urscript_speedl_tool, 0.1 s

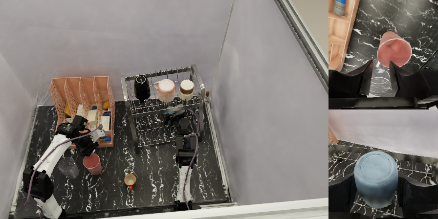R 32 1302 890, -44 0 90, 90 7 44, 71. L -392 1245 606, 30 94 15, 49 -2 -87, 33. Camera 1419, 0 82 57, 100 0 0

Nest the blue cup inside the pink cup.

speedl(in_tool([-0.015, -0.082, -0.061, -0.05, -0.16, 0.52]), a=5) # right
rq_move(168) # right
speedl(in_tool([0.066, 0.083, 0.022, 0.09, 0.66, -0.20]), a=5) # left
rq_move(157) # left
